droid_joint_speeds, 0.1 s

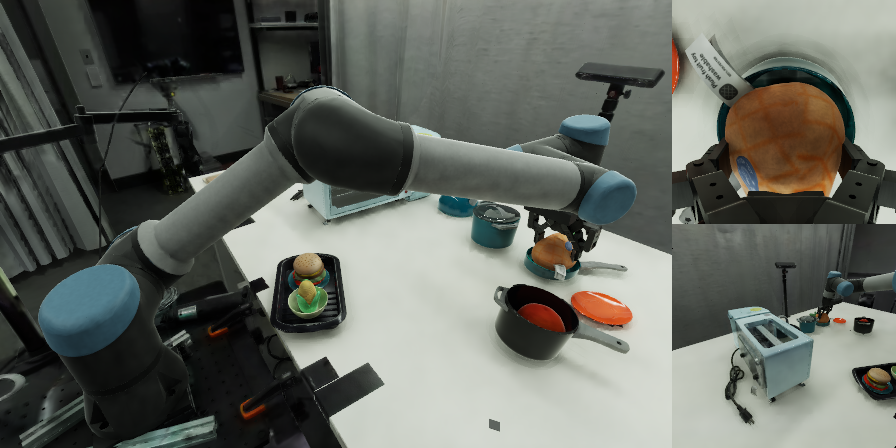R joints -203 -32 46 -114 -86 158, 870 -198 58, 17 0 -98, 0 100 0, 69. Camera 121 -479 512, 44 75 -50, 85 -53 -5

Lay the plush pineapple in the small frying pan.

[0.00, -0.01, 0.01, 0.00, 0.00, 0.00, 0.59]
